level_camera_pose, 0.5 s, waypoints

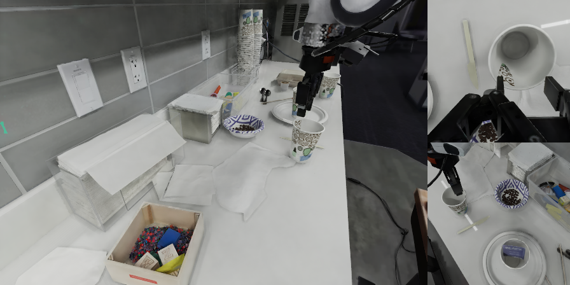R 254 257 560, 0 100 -1, -61 -1 -80, 52. Camera 413, -1 54 84, 100 1 0
R563564390500600499439499420052

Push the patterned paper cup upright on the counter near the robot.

R568566386500600500440500420051
